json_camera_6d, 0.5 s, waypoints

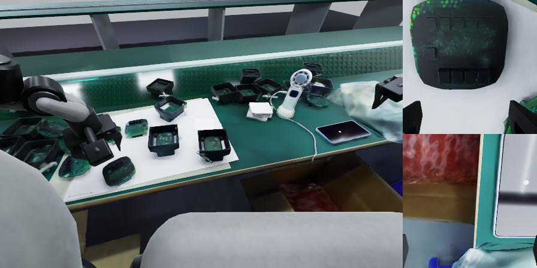R 503 -49 424, 1 70 72, -26 -69 68, 89. L -257 51 438, 1 70 71, -79 44 -42, 62. Base. Camera 418, -1 -70 -72
{"right": {"position": [0.503, -0.049, 0.424], "rotation": [-0.967, 0.191, -0.172, -0.256, -0.690, 0.676], "gripper": 0.089}, "left": {"position": [-0.257, 0.051, 0.438], "rotation": [0.607, 0.562, -0.561, -0.794, 0.437, -0.422], "gripper": 0.062}, "base": [0.000, 0.000, 0.000]}

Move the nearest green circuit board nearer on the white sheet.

{"right": {"position": [0.503, -0.049, 0.424], "rotation": [-0.967, 0.190, -0.171, -0.255, -0.690, 0.677], "gripper": 0.090}, "left": {"position": [-0.253, 0.081, 0.465], "rotation": [0.608, 0.567, -0.556, -0.794, 0.440, -0.419], "gripper": 0.062}, "base": [0.000, 0.000, 0.000]}
